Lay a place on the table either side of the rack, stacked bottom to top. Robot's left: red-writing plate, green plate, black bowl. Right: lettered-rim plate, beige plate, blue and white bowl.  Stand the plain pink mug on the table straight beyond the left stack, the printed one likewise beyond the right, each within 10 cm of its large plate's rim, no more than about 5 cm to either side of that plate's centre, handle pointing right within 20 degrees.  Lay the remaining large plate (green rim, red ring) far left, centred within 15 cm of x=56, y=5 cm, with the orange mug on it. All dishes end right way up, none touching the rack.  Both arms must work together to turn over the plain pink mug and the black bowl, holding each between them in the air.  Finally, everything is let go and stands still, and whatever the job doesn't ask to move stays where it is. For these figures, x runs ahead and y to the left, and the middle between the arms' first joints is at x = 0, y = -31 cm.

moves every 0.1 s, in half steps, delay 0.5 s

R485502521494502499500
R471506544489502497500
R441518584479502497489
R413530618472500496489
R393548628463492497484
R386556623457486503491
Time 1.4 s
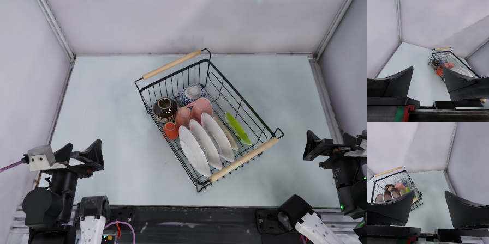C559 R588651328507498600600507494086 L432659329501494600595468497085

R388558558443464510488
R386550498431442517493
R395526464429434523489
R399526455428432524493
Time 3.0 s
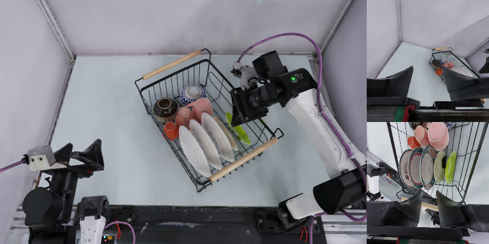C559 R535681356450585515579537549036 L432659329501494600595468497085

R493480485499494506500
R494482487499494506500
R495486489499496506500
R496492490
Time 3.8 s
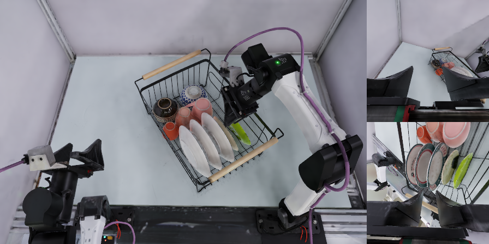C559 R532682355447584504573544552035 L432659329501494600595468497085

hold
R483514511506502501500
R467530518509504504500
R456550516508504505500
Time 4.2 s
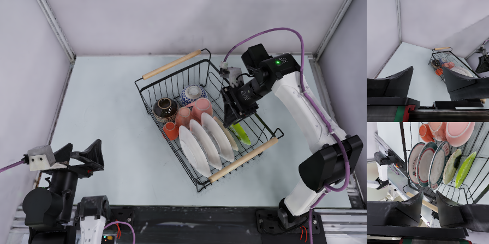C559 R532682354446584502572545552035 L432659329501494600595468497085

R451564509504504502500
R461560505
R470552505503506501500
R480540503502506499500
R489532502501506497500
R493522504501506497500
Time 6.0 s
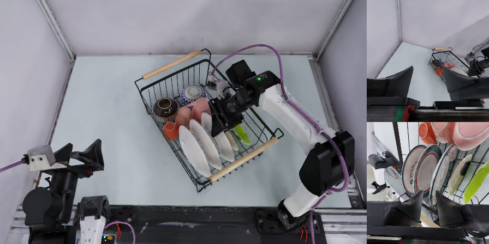C559 R523695353445583502572546552035 L432659329501494600595468497085

R502500499498500501465
R502500499498500501465
R502498499498500501479
R498500497
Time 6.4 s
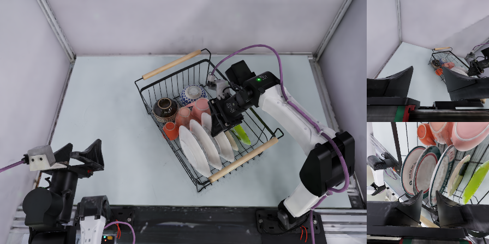C559 R523695354445584503572545552035 L432659329501494600595468497085

hold
hold
L509496525493506504500
L516492549486512508500
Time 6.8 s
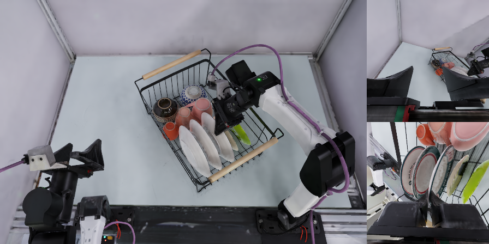C559 R523695354446584504573545552005 L432659329501494600595468497085

R500500493496500500496 L534496597475526516500
R501500490494500499496 L550490629472538522500
R503478486492500498496 L577492643476556529500
R503456482492500498496 L567496649483550534500
R496422482496500500496 L573502629493562542500
R485396488505500504496 L598506604500582545500
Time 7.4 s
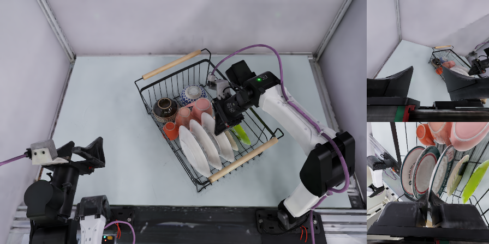C559 R523695354446584504573545552005 L431662335501506600595468501085

R480382487510498508496 L610506571502592546495
R478380483511498507496 L612510548501596544495
R489374483518496510496 L607508532499596543494
R499366487525496510496 L600514525494594544500
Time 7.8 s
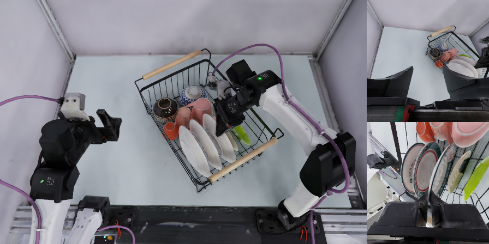C559 R524689352446584503573545551005 L445673361529537588595480476085

R534366498543494509496 L598526521488594545500
R564364508560492505496 L596538518485592544500
R606406538573488485496 L593550517482592544500
R643434564586488468496 L592560516479592541500
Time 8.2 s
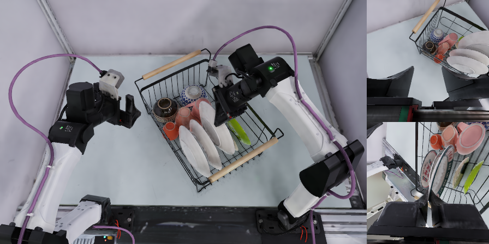C559 R521668351440579511569544557005 L461679372553554565579496439080

R658486588583486451496 L588568513479590539500
R655524602575482442496 L588574509480590536500
R645560608562478438496 L573560500487574525500
R635574619558474438496 L562542497493558516500
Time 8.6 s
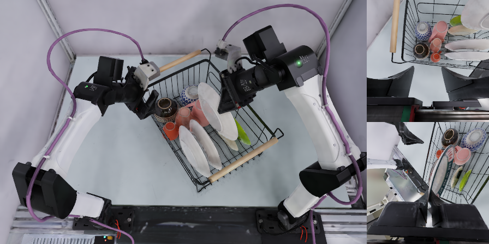C559 R526651351435572524565536567005 L474686378560570538551503414079

R632576621561472443496 L531514485497536507500
R632568621565470445496 L512490485498522501500
R631560616572470448496 L501482483499512498500
R631552616575470451496 L499482487499508498500
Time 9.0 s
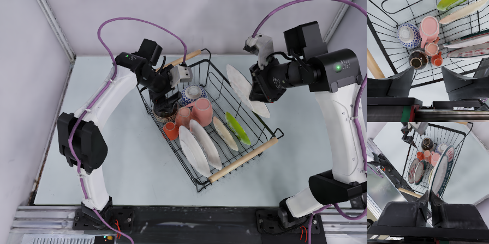C559 R551656361451576542564499577005 L491701386553585505509500400079

R633550615578470451496 L502486487496506498500
R633548615578470451496 L502486487496504498500
R629548613577470450496 L501486490
R629546608578472447496 L502494492
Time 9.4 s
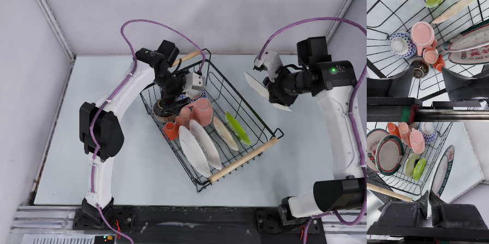C559 R568673370461579547555479581005 L494703386551586500499500400079

R622550598576472444496 L503496493
R622556591574474440496 L505496497
R607566574566474440496 L504496500
R595574559559476440496
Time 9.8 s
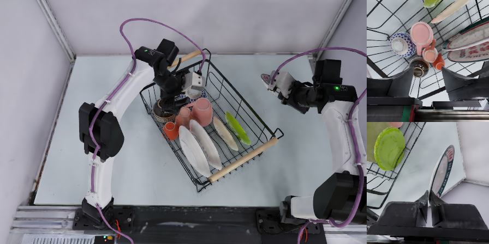C559 R588692379469574560542454578005 L493702385550586499497500400079

R563566534547478450496
R539554518536480459496
R526508524530486469496
R522476531527490476496
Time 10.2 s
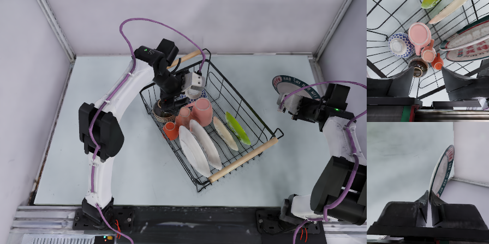C559 R604711385476565572524432569005 L494701384551586497496499400079

R522458538526494481496
R521460534524494485496
R517468527519496488496
R515472524517496489496
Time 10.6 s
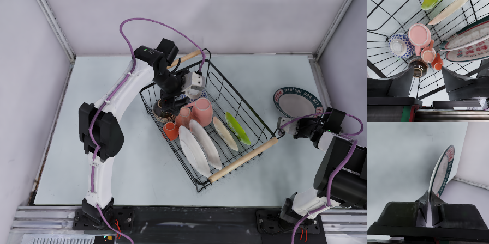C559 R609729382479564574510426566005 L494701384551586497496499400079

R515478521513498490496
R512484516510500494496
R509488511505500497496
R507490507
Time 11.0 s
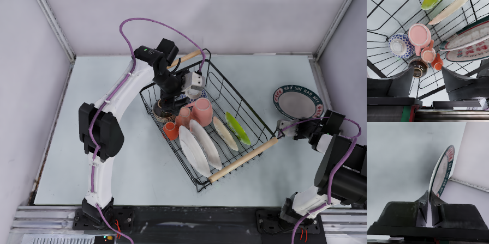C559 R610727384480560578505422562005 L494701384551586497496499400079

R503494505
R502494503
R500494504
R499496503
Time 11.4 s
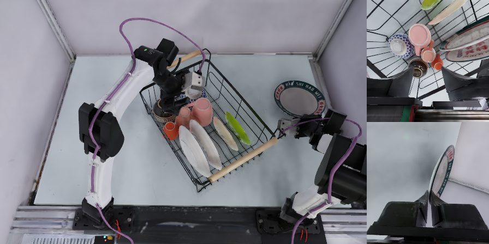C559 R612725386481557580502418558005 L494701384552586497496499400079

hold
hold
hold
hold
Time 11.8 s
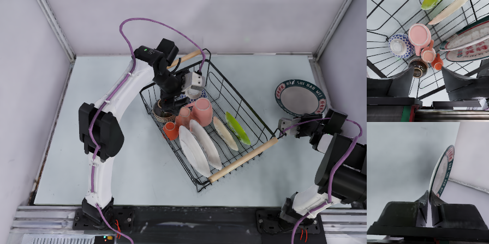C559 R612725386482556581501418557005 L494701384552586497496499400079

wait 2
R500514504505500497496 L516520507506502499500
R503526508511500495496 L532538513510502496500
R500542504510502496496 L538560507506504499500
R497556495504502500496 L538572497
R494548490 L523568495
R496534493502502499496 L507568493498500504500
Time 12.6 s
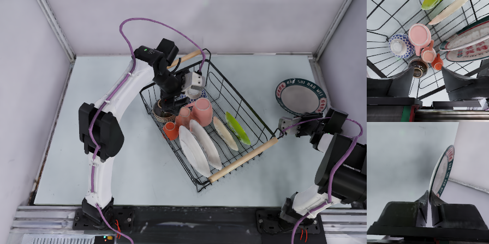C559 R612724387482555581501417556005 L495701385552585498496500400079

R496530493500502500496 L496556493496498505500
R495532489 L493544493496498505500
R494530487497502502496 L491532494496498505500
R492528484 L492526491496498505500
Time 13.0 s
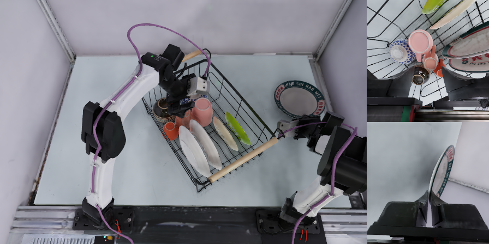C559 R613731388482555582501417556005 L500709385553585498493502400079

R495510492497502502520 L493520493496498505500
R494498499498502501520 L492520491496498505500
R492502495497500502517 L491520489496498505500
R490506492 L491520489496498505500
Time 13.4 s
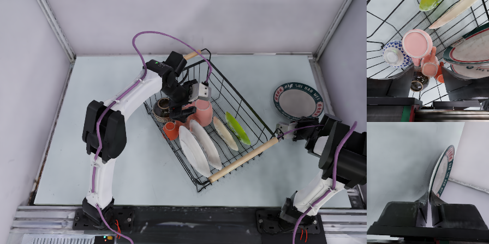C559 R613734388482554582500417555005 L500714385553585498493501400079

R485506465493500507500 L490516492496498505460
R478502438489498509500 L493504497499498503460
R482482410490500518500 L497500499501500502460
R485470389489502528500 L498500501501500502460
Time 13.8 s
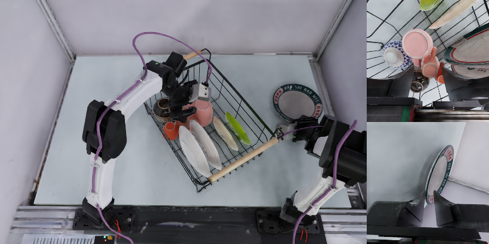C559 R613734388482554582500416555024 L500715385553585498493502400079

R497460419492510552500 L495500496499500503460
R496460455493514575500 L493500493498500504460
R478472480489516596500 L485478488494500506490
R471464492489520608500 L478456480493500507490
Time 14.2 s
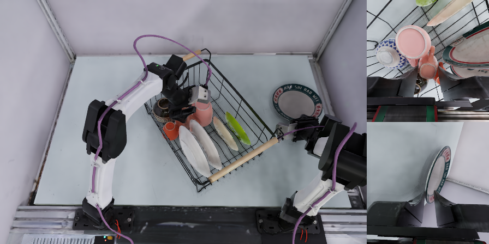C559 R611730385481552583500416554024 L499717383552585496494499400057

R459454488489520611500 L474424481490500506490
R449444482490522612500 L477394481492500503490
R443432481491520611500 L476368484490494495490
R439426481491520611500 L474360488489488486490
